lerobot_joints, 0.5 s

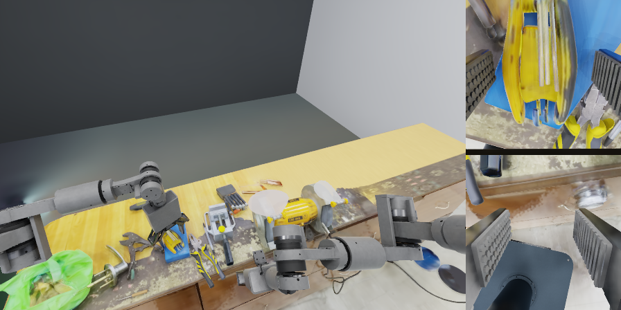R joints -51 98 25 -112 11 108 81, 329 -66 99, 42 9 -90, 21 -98 0, 47. L joints 37 84 -36 -82 -53 91 -114, 466 208 50, 0 -1 -100, 68 -73 1, 68. Torso joints 232. Base. Camera 56 -2 761, 77 0 -64, 0 -100 0
{"right_j1.pos": -50.8, "right_j2.pos": 98.0, "right_j3.pos": 24.6, "right_j4.pos": -111.7, "right_j5.pos": 11.1, "right_j6.pos": 107.6, "right_j7.pos": 80.8, "right_grip.pos": 59, "left_j1.pos": 36.7, "left_j2.pos": 83.9, "left_j3.pos": -35.5, "left_j4.pos": -81.5, "left_j5.pos": -53.1, "left_j6.pos": 90.6, "left_j7.pos": -113.9, "left_grip.pos": 85, "t1.pos": 232.0, "forward.pos": 0.0, "left.pos": 0.0, "turn_left.pos": 0.0}

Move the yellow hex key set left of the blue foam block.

{"right_j1.pos": -50.8, "right_j2.pos": 98.0, "right_j3.pos": 24.6, "right_j4.pos": -111.8, "right_j5.pos": 11.1, "right_j6.pos": 107.6, "right_j7.pos": 80.8, "right_grip.pos": 62, "left_j1.pos": 36.9, "left_j2.pos": 84.0, "left_j3.pos": -35.4, "left_j4.pos": -81.2, "left_j5.pos": -52.9, "left_j6.pos": 90.3, "left_j7.pos": -113.7, "left_grip.pos": 61, "t1.pos": 232.0, "forward.pos": 0.0, "left.pos": 0.0, "turn_left.pos": 0.0}
